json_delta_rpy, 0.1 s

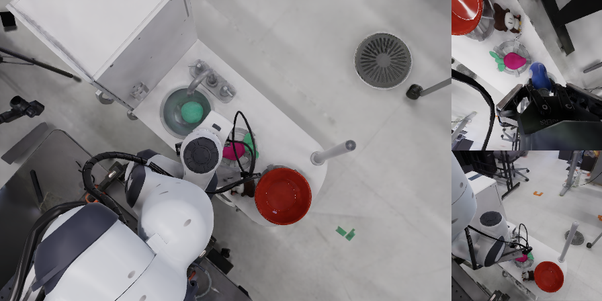R 533 71 124, 8 14 -99, -82 58 1, 44. Camera 505 -41 1289, 5 5 -100, 69 -72 0

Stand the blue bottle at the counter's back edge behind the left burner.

{"arm": {"position": {"x": 15.5, "y": -3.3, "z": 10.8}, "rotation": {"roll": 0.1, "pitch": 0.0, "yaw": -5.0}, "grip": 0.03}}
